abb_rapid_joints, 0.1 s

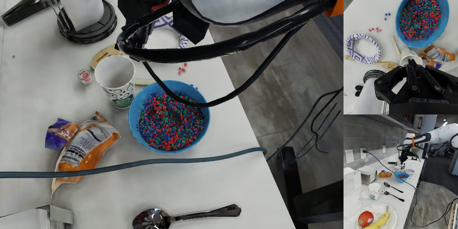R joints -9 28 -3 -84 2 124 5, 737 -143 175, 20 -4 -98, 30 95 2, 7. Camera 655 169 539, 2 -46 -89, -100 -6 1
MoveAbsJ [-8.6,27.9,-3.2,-83.8,2.3,123.9,4.9], vmax, fine, tool0;
g_MoveTo 6.9;

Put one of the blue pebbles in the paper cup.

MoveAbsJ [-9.3,37.5,-1.5,-73.7,1.9,125.1,-2.0], vmax, fine, tool0;
g_MoveTo 0.0;
